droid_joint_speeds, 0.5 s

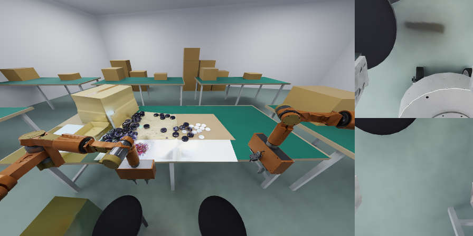R joints 52 29 -15 -106 94 82 -28, 653 -400 163, 0 0 -100, 100 -1 0, 52. L joints -33 59 -1 -112 -82 88 -98, 620 179 87, 0 0 -100, 0 -100 0, 45. Base. Camera 366 1 635, 84 -1 -54, -1 -100 0

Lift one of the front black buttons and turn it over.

[0.00, 0.00, 0.00, 0.00, 0.00, 0.00, 0.00, 0.38, 0.00, 0.00, 0.00, 0.00, 0.00, 0.00, 0.00, 0.48, 0.048, 0.009, 0.006]
